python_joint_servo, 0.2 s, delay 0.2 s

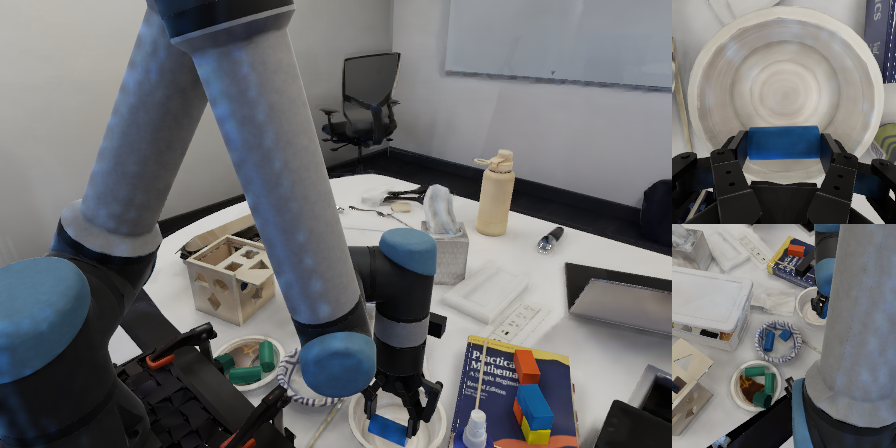R joints -224 -59 136 -163 -96 -56, 355 -190 75, -13 -3 -99, 23 -97 0, 57. Camera -28 -458 641, 64 63 -44, 69 -72 -3
arm.servo_j([-3.901, -1.032, 2.378, -2.848, -1.681, -0.986])
arm.gripper.move(0.057)

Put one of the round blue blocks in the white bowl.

arm.servo_j([-3.900, -1.006, 2.377, -2.873, -1.682, -0.986])
arm.gripper.move(0.045)
